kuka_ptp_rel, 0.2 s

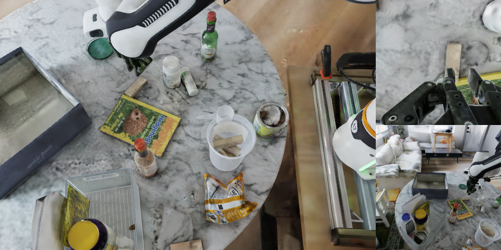R joints -8 29 -7 -108 6 137 -75, 615 -164 89, 0 -1 -100, -83 56 0, 22. Camera 428 365 816, 3 -45 -89, -100 -7 0

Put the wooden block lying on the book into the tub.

PTP_REL {A1 0.20, A2 0.01, A3 -0.19, A4 -0.08, A5 0.07, A6 0.12, A7 0.04}
GRIP(22.6)
